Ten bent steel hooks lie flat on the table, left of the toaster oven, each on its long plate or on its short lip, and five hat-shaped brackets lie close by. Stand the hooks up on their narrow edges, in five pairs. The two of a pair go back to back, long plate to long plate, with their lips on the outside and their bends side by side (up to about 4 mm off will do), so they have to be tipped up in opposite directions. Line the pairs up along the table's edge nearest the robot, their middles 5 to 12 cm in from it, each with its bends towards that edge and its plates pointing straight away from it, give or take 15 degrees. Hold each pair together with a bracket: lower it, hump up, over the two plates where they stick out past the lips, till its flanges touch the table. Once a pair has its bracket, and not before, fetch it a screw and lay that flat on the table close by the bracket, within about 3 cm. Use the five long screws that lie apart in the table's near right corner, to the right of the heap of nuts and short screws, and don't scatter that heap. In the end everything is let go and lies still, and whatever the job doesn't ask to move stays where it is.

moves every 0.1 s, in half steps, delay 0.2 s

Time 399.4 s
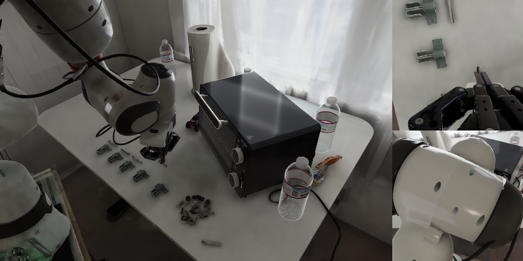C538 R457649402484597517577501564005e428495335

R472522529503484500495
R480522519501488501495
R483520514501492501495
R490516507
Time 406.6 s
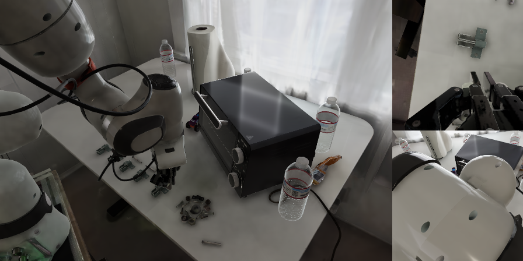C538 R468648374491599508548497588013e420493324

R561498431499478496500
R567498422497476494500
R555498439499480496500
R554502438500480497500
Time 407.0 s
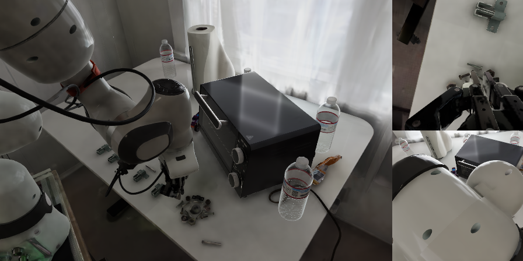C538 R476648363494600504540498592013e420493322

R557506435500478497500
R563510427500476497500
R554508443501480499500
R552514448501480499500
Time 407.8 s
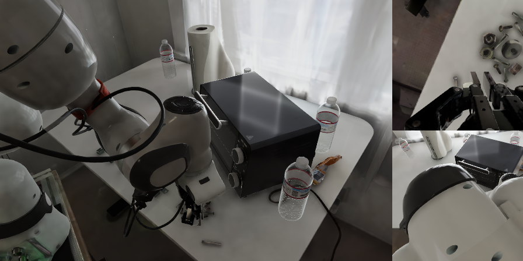C538 R488649345500600500528500596013e421496315

R533514474501486501500
R527516479501488501500
R524516482501488501500
R522518482500490503500
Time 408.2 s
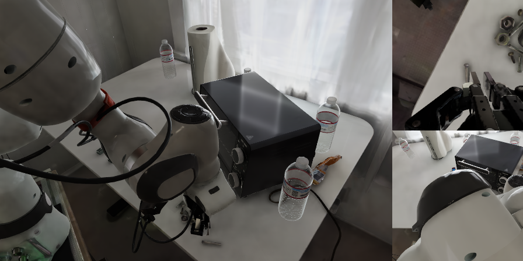C538 R492651340501600499523501597013e423498311

R522518482501490501500
R522518482501490501500
R519516485503490503500
R516514490503492503500
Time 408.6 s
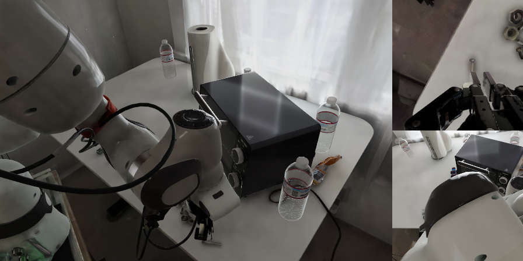C538 R494652338502600498521501598013e424499310

R514514495503492503500
R513512496501492504500
R511512497501492504500
R510510496501494504500
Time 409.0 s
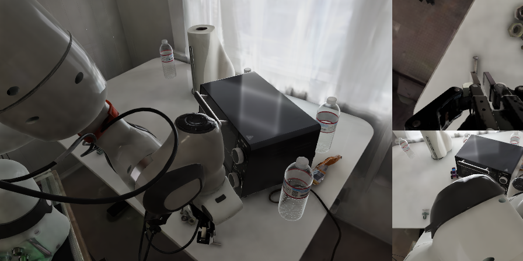C538 R495653337502600499520501598013e425500309

R510510496500494503500
R510508493500494503500
R510508493500494503500
R509508495503494503500
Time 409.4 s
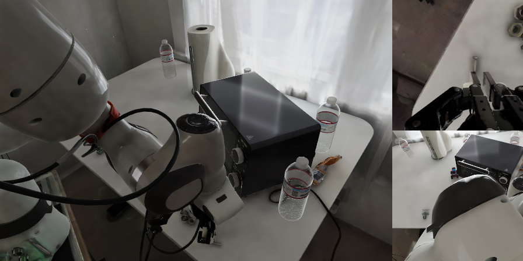C538 R495653337502600499520501598013e425501308

R506506497
R503504500
hold
hold
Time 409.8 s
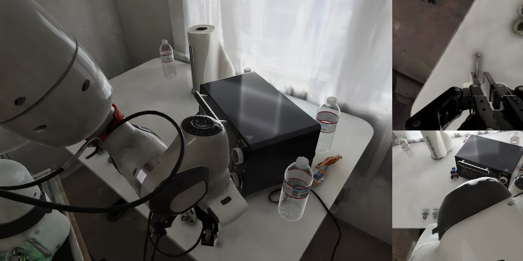C538 R496654336500600499517501599013e426502307

R499498499
R497496497
R497496497
R497496497
R497496500
R497496503
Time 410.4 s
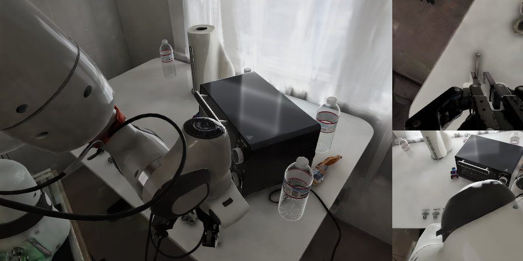C538 R496655336500600500517500599013e427503306

R497496503
R496498504
R496498501
R496498501
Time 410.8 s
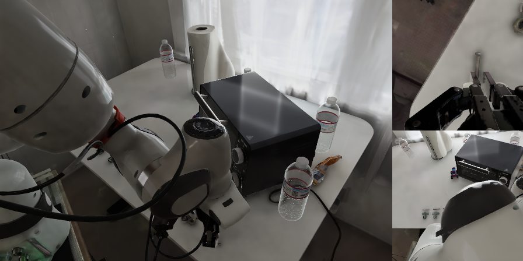C538 R497654336500600500517500599013e427503306

R493508501497500500509
R492514500497500500509
R490518498497500500508
R494520497
R497522500
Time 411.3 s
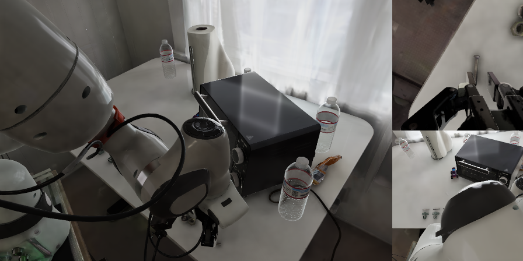C538 R495655336500600500517500599022e427503306

R501524504
R503524509
R505524511
R508522512502504496500
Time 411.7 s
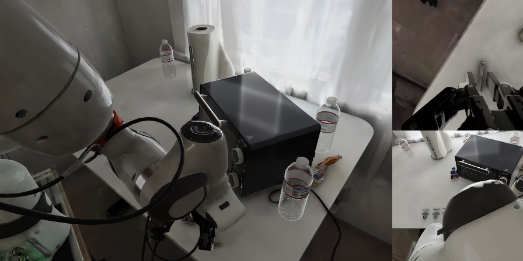C538 R493657335499600499515502599022e427503306

R512518510502504496500
R514514509503504494500
R514512509503504494500
R515512507502504496500
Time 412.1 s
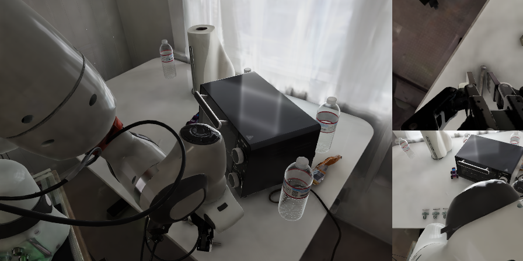C538 R493658335498600498516502599022e428504306

R514512509502504496500
R514510509
R511508506
R508504503
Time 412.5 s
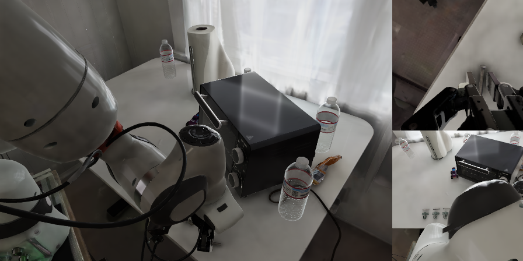C538 R493659336499600499516501599022e429505305

R503502500
hold
hold
hold
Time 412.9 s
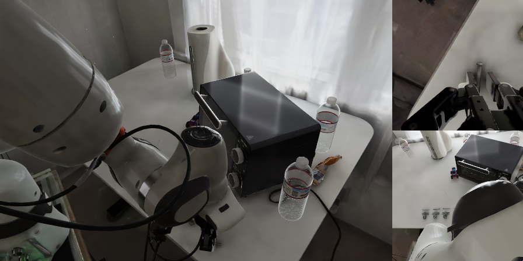C538 R495659336500600500517500598022e430506305

R497500500500500500478
R497500500500500500478
R497500500500500500480
R497500500500500500489
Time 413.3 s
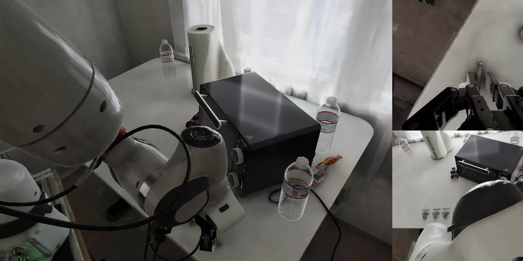C538 R495659336500600499518501598011e430506305

R496500501500500500495
R496500501500500500495
R496500501500500500495
hold
hold
R496500501
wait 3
R496494498
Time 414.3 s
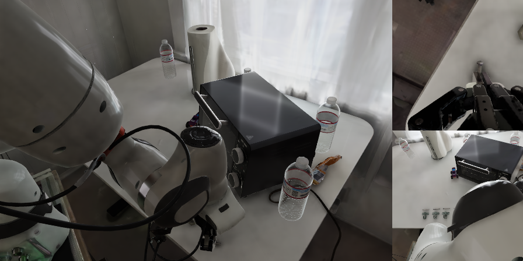C538 R495659337501600500518500598005e430505305

R496488498
R493468507499502501495
R488450517499504501495
R481436538499510501495
R472432549497514500495
R463434554494518500495
R457446560493522501495
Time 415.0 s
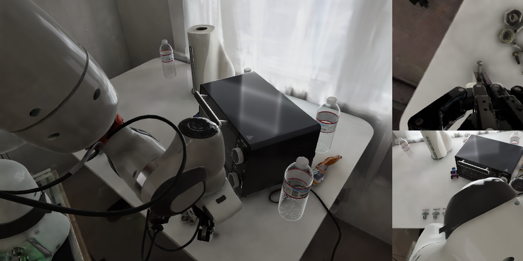C538 R493654344500600503522497598005e427502309

R456458564492524500495
R459466567493526498495
R471476547493520498495
R473480553494522497495
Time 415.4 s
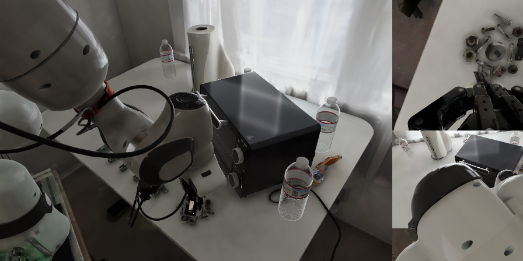C538 R487649354499600502531498595005e424497316

R476484562494522497495
R474484574496526498495
R482486559496520498495
R481488562496520498495
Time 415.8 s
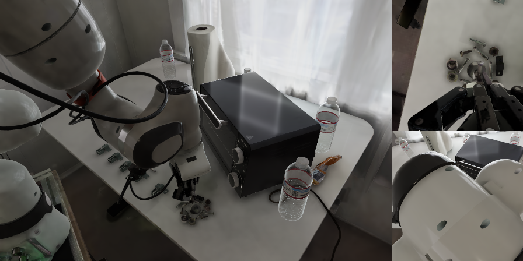C538 R482648363499600501541499591005e423494322

R480492566496522496495
R474496577497524497495
R481496562497520497495
R482504559496520496495
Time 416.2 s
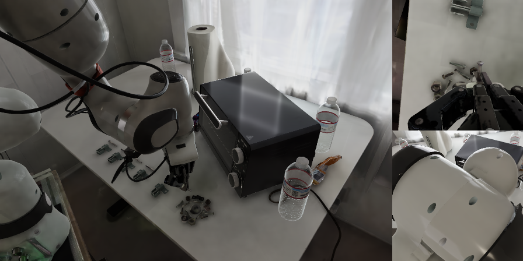C538 R476649376498600501551500586005e424494329

R483510558496520496495
R482514559499520496495
R484514559499518496495
R489518549500514497495
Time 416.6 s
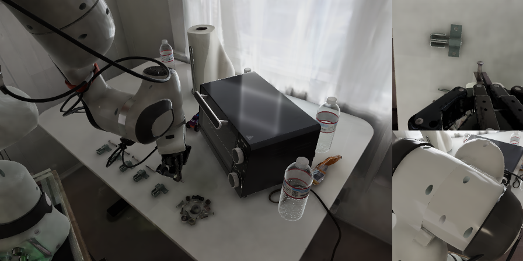C538 R471650384499600499559501581005e426494334

R495522538501512499495
R499524531503510500495
R504522524503508500495
R507518519
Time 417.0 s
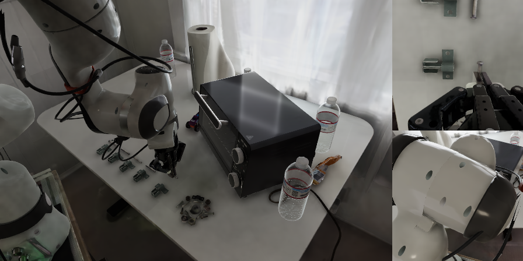C538 R466653390500600498565501576005e429495338

R511514514
R511512509
R510512504
R507512502
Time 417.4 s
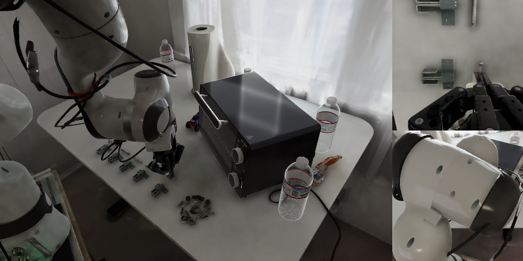C538 R465656390500600498567501575005e432497339

R507510502
R508508506
R510504507
R510502510
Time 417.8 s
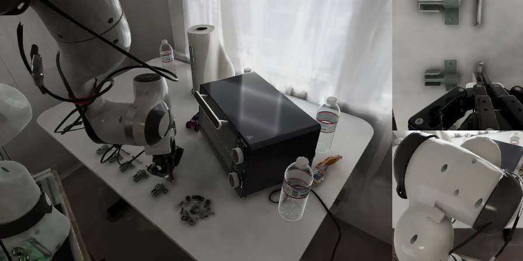C538 R464658389500600499567501574005e433498339

R512500510
R512500510
R512500510
R512500510
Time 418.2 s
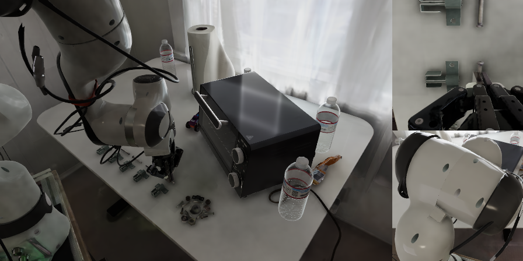C538 R464658389500600499567501574005e434498339

R510500507
R507500504
hold
hold
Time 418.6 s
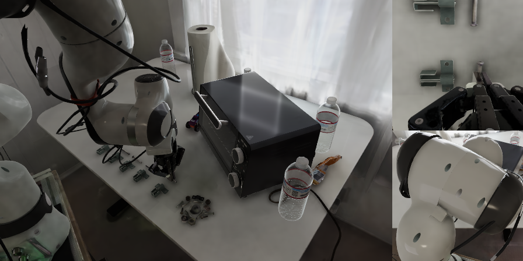C538 R466658390500600500567500574005e434499339

hold
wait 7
R495502491
R492504488
R490506487
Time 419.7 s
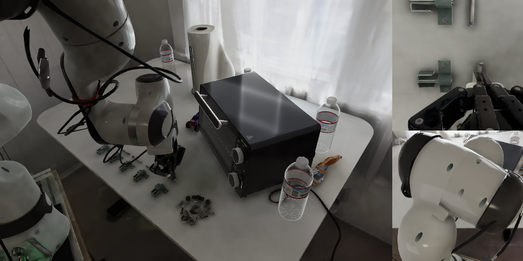C538 R466658391500600500567500574005e435499338

R486508483
R484510480
R485508484
R486506491
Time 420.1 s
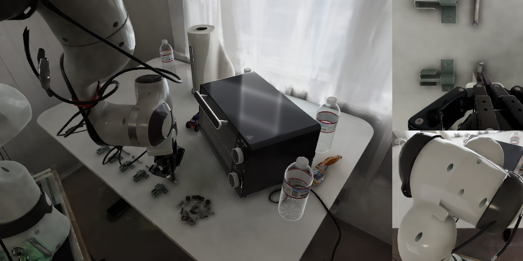C538 R465659389500600499565501576005e435499338

R489502497
R492502500
R492502500
R492502500
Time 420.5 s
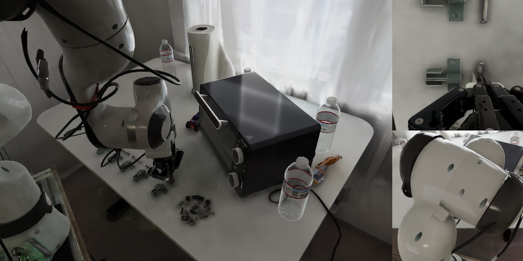C538 R465659388500600498565501576005e435499338

R493500501
R494500503
R497498503
hold
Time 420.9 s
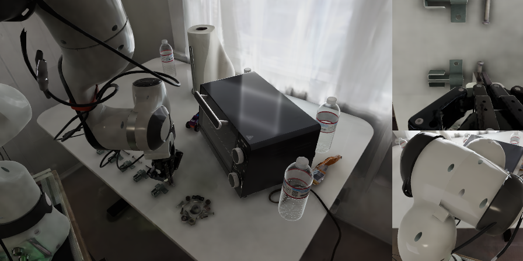C538 R464659388500600499566501575005e435499338

hold
hold
hold
hold
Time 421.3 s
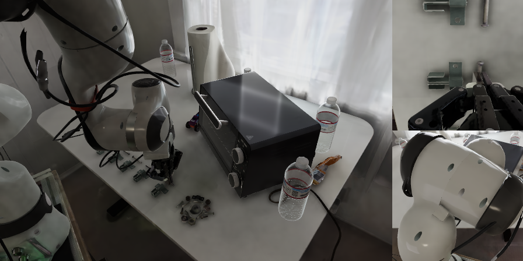C538 R464659388500600500567500575005e435499338

R501498499500500500514
R501498499500500500508
R501498499500500500508
hold
hold
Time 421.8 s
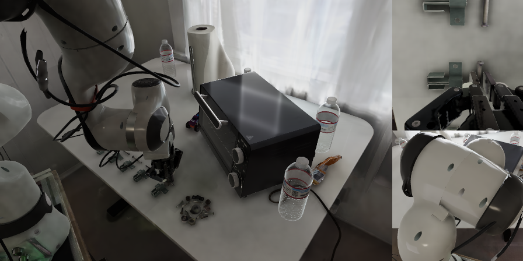C538 R463659388500600500567500575013e435499338

hold
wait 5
R501498501
R504496504
R510486510
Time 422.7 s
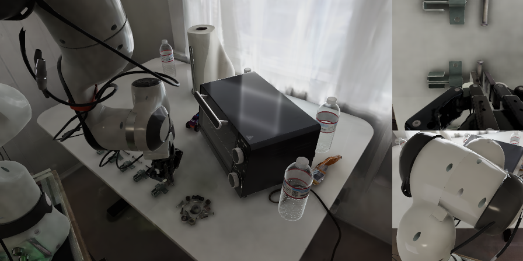C538 R464659388500600500567500574013e435499338

R514478517
R522458523
R529442525
R531410521494496500500
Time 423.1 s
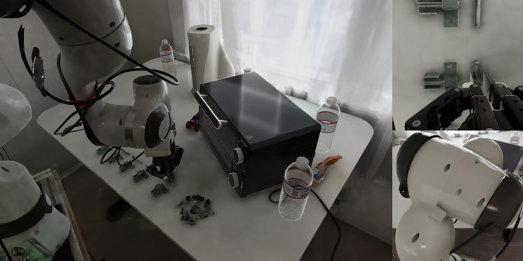C538 R465657391499600502568499574013e432497338

R531384515493496498500
R523384503492496497500
R516394490490496496500e387454491
R508428482490496498500e421470487
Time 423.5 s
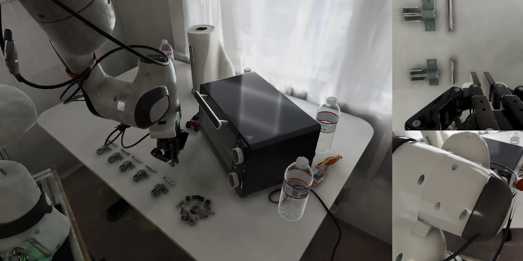C538 R469645397499600504568498573013e424493338

R505450485492496500500e452484479
R510464493
R514474500
R515480507
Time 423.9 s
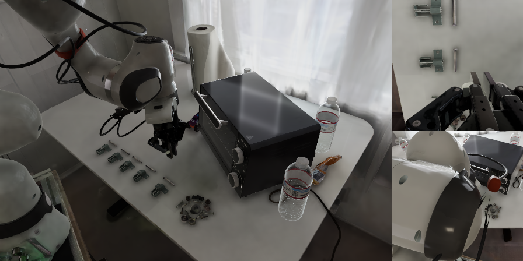C538 R469637395500600498567501574013e413488340

R515480513
R515480516
R515480516
R517480515
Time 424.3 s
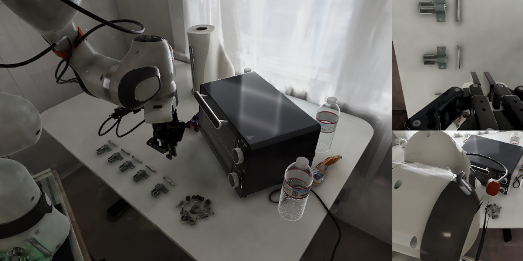C538 R468637394500600497567502574013e411488339

R514484512
R510488507
R504494504
hold
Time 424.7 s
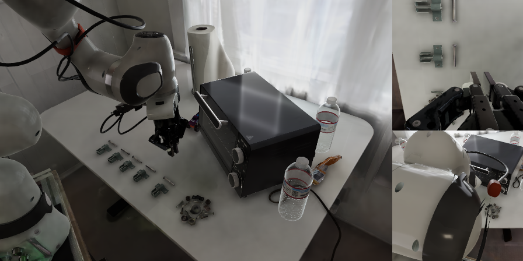C538 R470635395500600498567501575013e411488338

hold
hold
hold
hold
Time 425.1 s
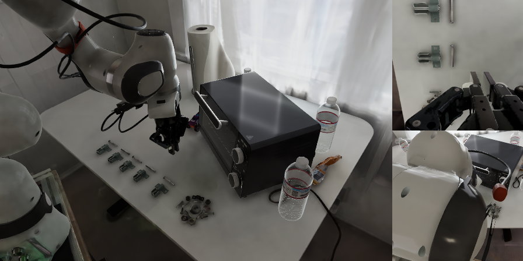C538 R471634396500600499567501575013e412488337

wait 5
R499502499500500500540
R499502499500500500540
R499502499500500500540
R500502500500500500540
R500502500500500500540
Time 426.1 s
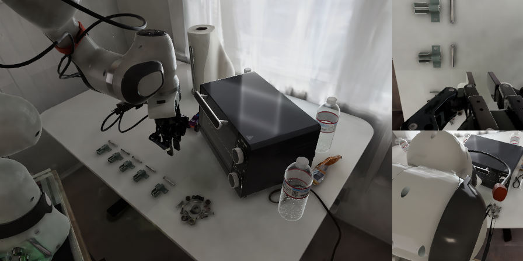C538 R470634396500600499567501575028e412488337

R500502500500500500540
R501500501500500500531
R500500503500500500523
R500500503501500499514
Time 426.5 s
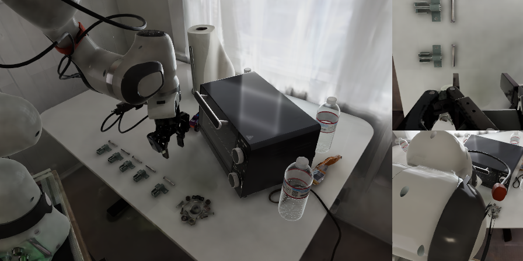C538 R470634395500600499567501574062e412488337

R500500503501500499505
hold
hold
hold
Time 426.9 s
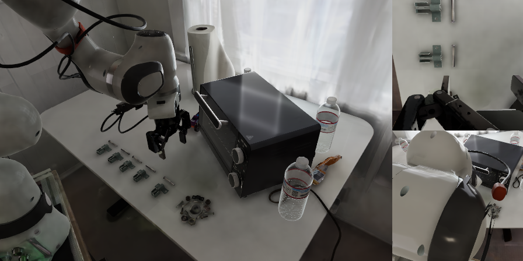C538 R470634395500600499567501575080e412488337

hold
hold
hold
hold
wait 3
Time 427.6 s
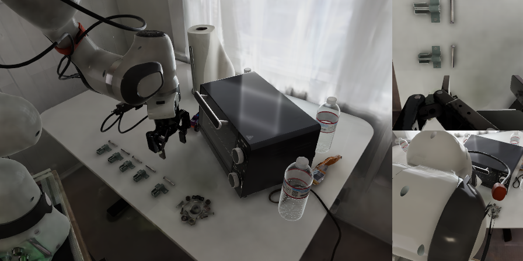C538 R470634396500600500567500575080e412488337

hold
hold
hold
hold
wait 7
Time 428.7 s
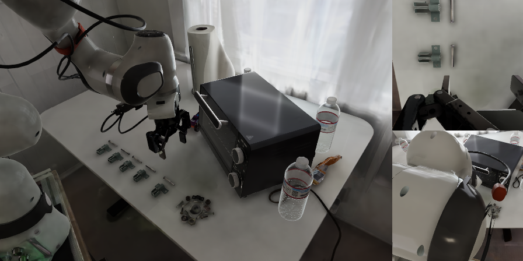C538 R470634395500600499566500575080e412488337

done
